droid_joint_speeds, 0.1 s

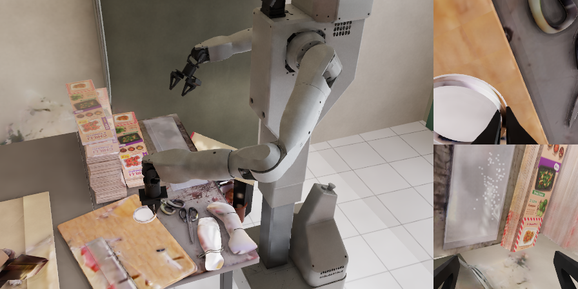R joints 58 -46 -40 120 35 18 40, 343 -509 204, 61 19 -77, 73 23 64, 89. L joints 57 39 -79 -77 -14 29 72, 630 192 93, 0 0 -100, -99 13 0, 5. Torso joints -147. Base. Head 3 57. Camera 853 1542 1321, -27 -78 -56, -94 33 0

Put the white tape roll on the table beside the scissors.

[0.00, 0.00, 0.00, 0.00, 0.00, 0.00, 0.00, 0.01, -0.02, 0.04, 0.00, -0.15, -0.04, 0.09, 0.00, 1.00, 0.000, 0.000, 0.000, 0.00, 0.00, 0.00]
